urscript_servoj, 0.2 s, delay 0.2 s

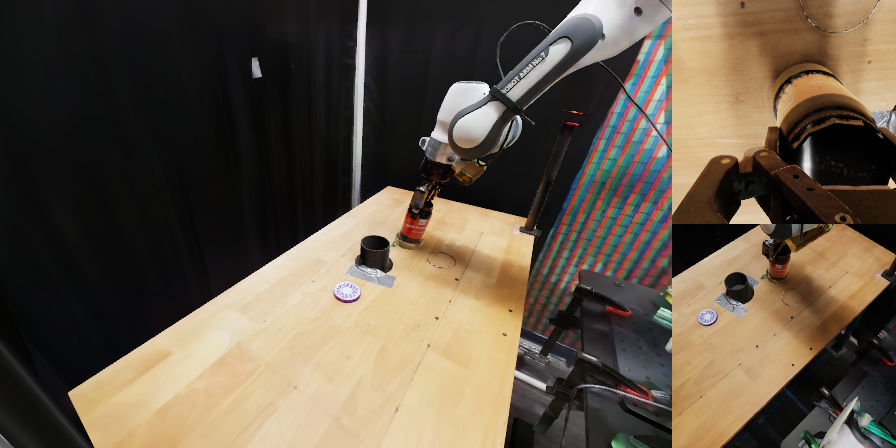R joints -4 22 0 -122 6 155 -10, 620 -47 112, 18 2 -98, 0 100 2, 71. Camera 363 662 460, 55 -69 -48, -78 -63 1
servoj([-0.0785, 0.3826, 0.0003, -2.1232, 0.0990, 2.7081, -0.1768])
rq_move(47)

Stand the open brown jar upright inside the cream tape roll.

servoj([-0.0463, 0.5141, -0.0332, -1.8933, 0.0454, 2.4723, -0.1126])
rq_move(165)
